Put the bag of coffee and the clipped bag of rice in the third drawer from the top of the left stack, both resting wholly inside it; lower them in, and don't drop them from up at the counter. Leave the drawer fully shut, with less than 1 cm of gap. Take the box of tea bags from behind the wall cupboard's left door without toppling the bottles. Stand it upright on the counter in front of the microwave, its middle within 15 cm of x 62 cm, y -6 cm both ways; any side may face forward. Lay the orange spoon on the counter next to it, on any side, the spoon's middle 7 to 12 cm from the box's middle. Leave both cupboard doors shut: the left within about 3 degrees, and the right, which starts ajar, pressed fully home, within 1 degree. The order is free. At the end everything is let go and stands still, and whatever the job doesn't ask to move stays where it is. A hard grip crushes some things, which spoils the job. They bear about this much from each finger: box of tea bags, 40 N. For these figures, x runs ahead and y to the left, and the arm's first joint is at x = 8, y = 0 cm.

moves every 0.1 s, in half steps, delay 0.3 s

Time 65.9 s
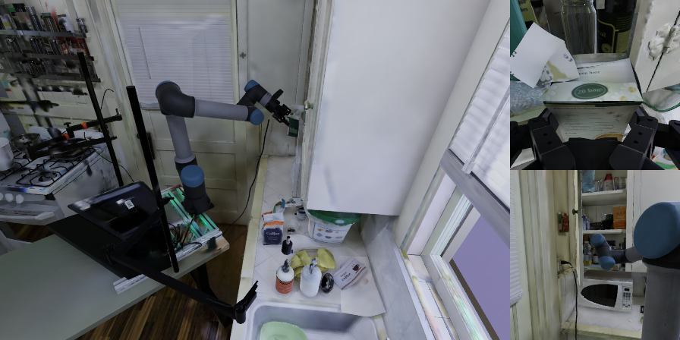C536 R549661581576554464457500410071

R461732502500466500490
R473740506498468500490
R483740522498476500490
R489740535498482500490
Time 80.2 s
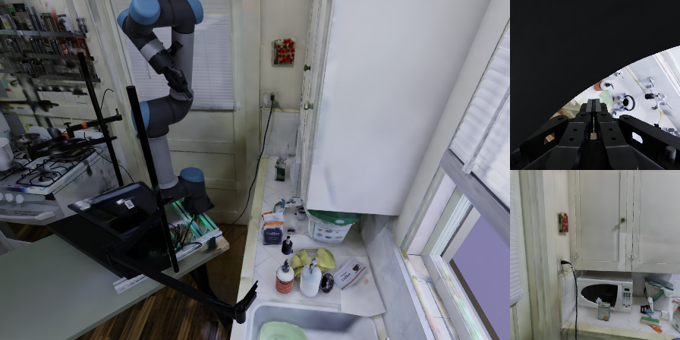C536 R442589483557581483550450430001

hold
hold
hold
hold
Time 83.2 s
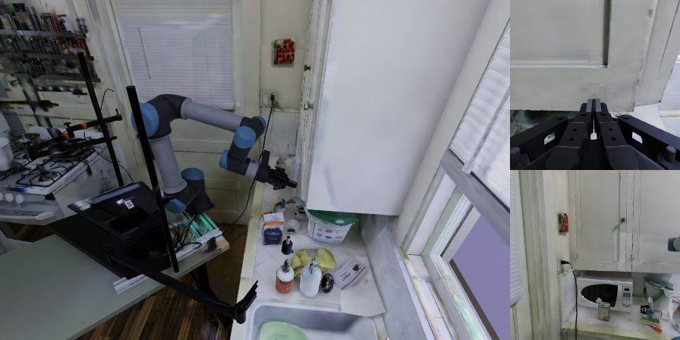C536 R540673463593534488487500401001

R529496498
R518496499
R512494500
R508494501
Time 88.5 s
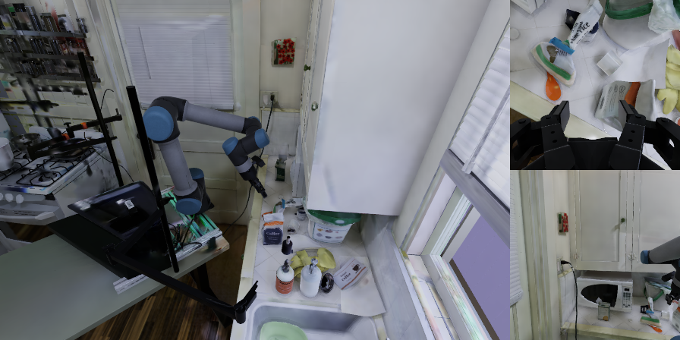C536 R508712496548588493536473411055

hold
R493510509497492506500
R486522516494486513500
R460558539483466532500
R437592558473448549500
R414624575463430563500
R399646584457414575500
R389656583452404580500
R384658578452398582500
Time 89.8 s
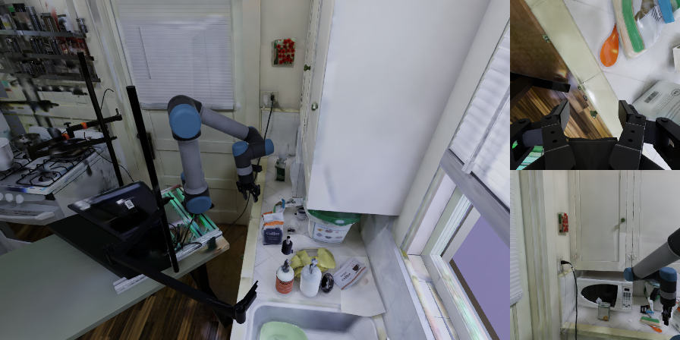C536 R492736511513598485583481447055

R402616510444390579500
R415606500442390577500
R435606491439390576500
R449610487437392574500
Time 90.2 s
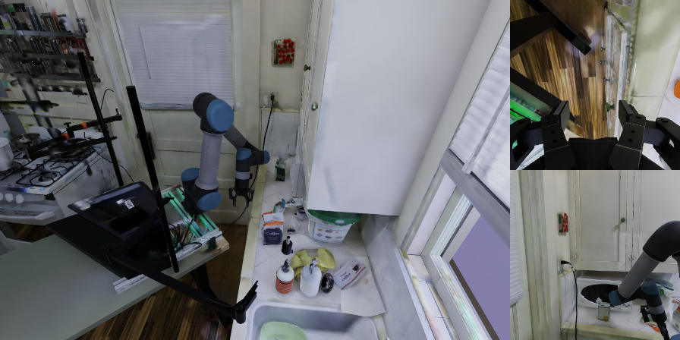C536 R477756517489592462599510497055

R468634481435394571500
R483660477433398569500
R493686467439410560500
R498706455446420553500
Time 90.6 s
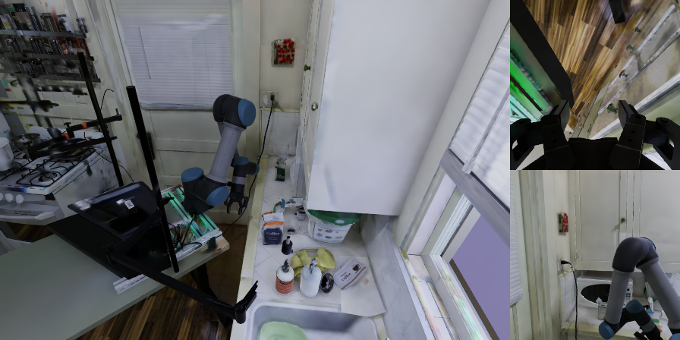C536 R469769517486575435584544533055

R500718441453434544500
R502722430460442539500
R504724418465450533500
R507722410469456530500
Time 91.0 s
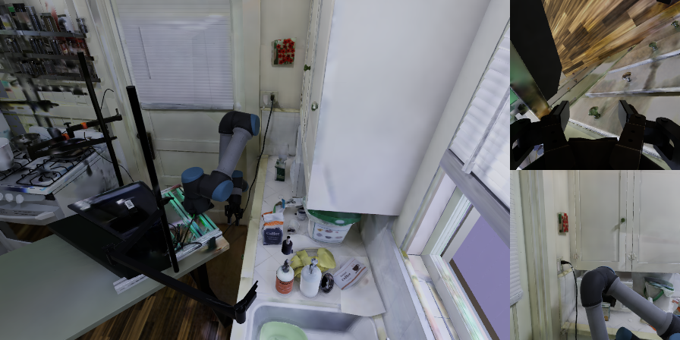C536 R468791514498554416555571545055

R508720402472460526500
R511718396475462523500
R514718391477464521500
R514716389479466521500
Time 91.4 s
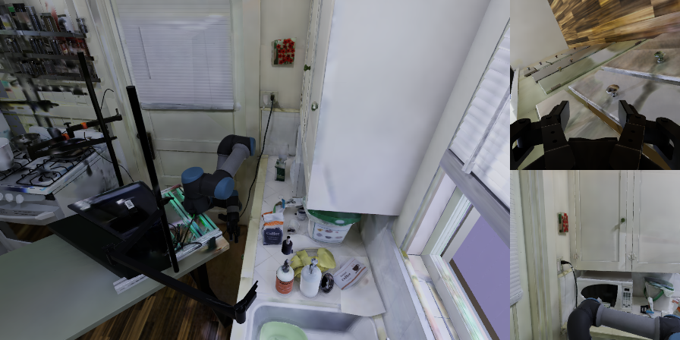C536 R469818505509543410535583543055

R516706391481468519500
R515696395483470518500
R516678405486474516500
R517664413488476514500
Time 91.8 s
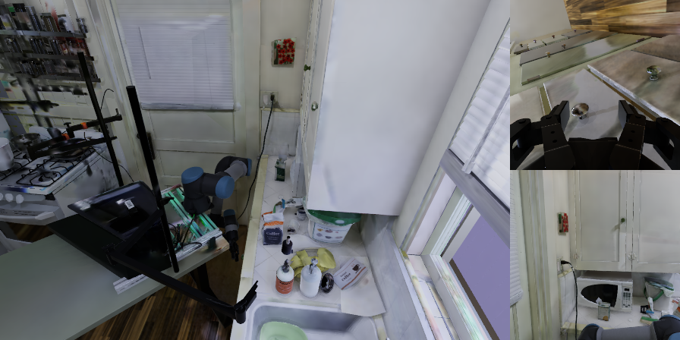C536 R471845493519535408522590539055

R515654421488478512500
R515648425490480511500
R513626439491482509500
R511604449493486507500
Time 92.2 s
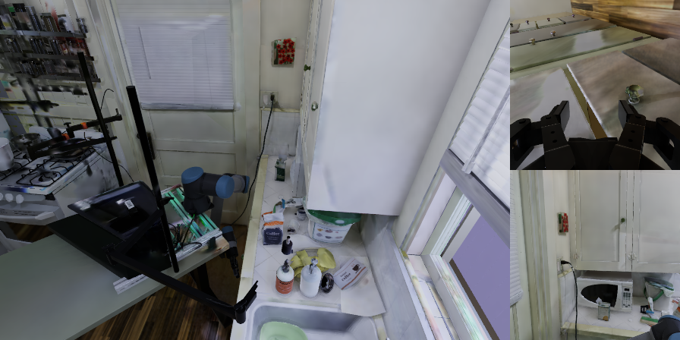C536 R473866482526532409512593536055

R507570465495490505500
R505542477495494503500
R502522484
R501510490
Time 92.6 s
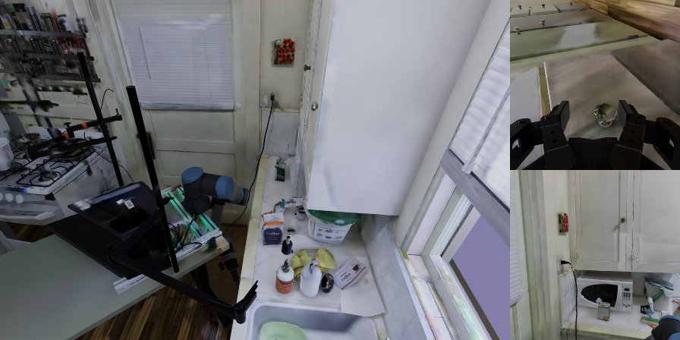C536 R474881475531530410506594533055

R499504494
R499502496
hold
hold
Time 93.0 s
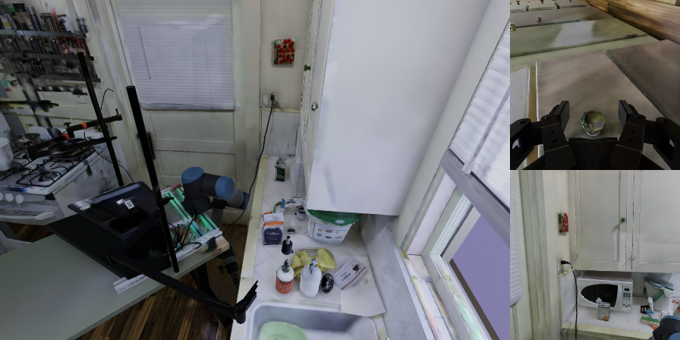C536 R474884474532529410505594533055

hold
hold
hold
hold
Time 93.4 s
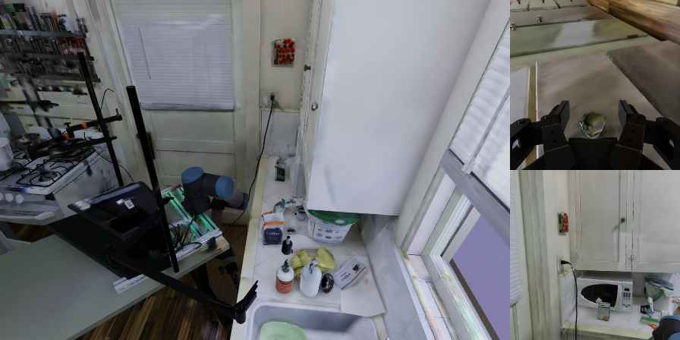C536 R474884474532529410505595532055

hold
R512498500500496500500
R523496497498492498500
R533496497496488497500
R539494498494486497500
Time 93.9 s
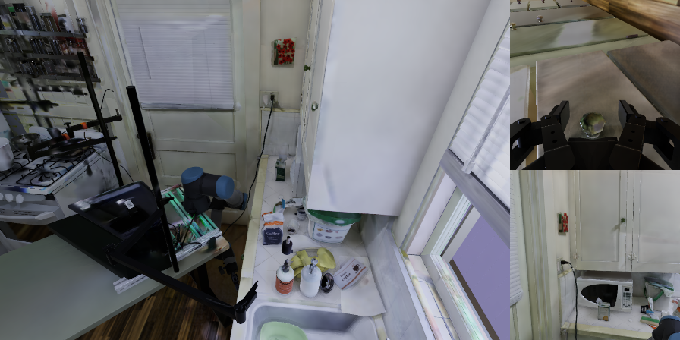C536 R474884474532529410505595532055

R533496499494488497500
R522498501496492497500
R514500502498496498460
R508500501500498500460
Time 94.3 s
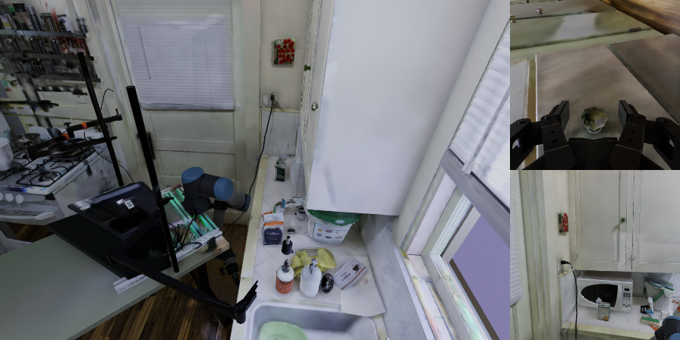C536 R477883473536527411504595531055

R504502501500500500460
hold
R502502502500500500460
R497502504500500500471
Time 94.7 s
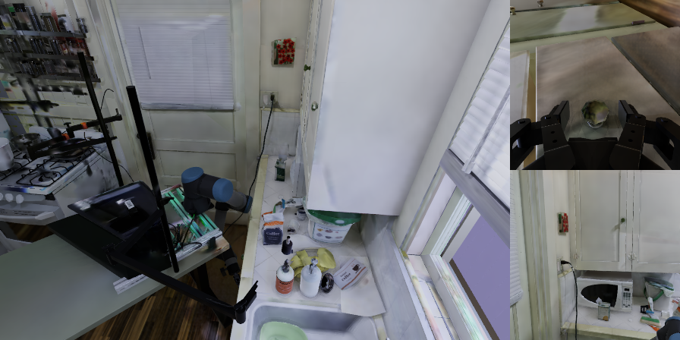C536 R479883473539526412504595530041

R497504504500500500471
R497504504500500500471
R497504504
R499504504
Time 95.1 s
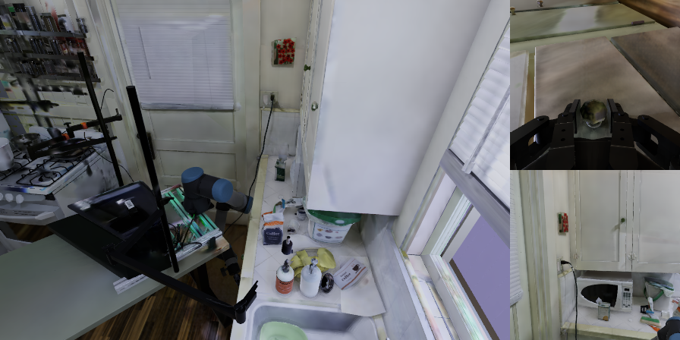C536 R479883473539526412504595530029

R499504504
R499504504
R501504504
R501504504
